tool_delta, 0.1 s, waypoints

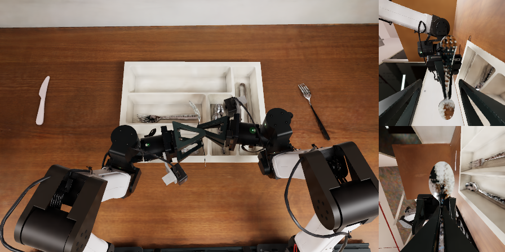R 39 731 282, -99 3 13, 2 100 -5, 6. L 32 716 250, 98 1 21, -1 100 -2, 69. Camera 886, 1 93 37, 100 -1 0

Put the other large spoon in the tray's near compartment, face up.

R505484509503501498494 L501500500500499500501
